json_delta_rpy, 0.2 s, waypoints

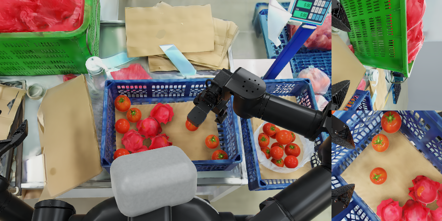R 414 -195 389, 4 2 -100, 66 75 4, 71. L 377 455 509, 90 -34 -26, -35 -94 1, 92. Camera 12 -26 1397, 38 -1 -92, -2 -100 1

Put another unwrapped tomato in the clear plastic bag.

{"right": {"position": {"x": -2.0, "y": 18.7, "z": -19.9}, "rotation": {"roll": -0.5, "pitch": 1.2, "yaw": -2.0}}}
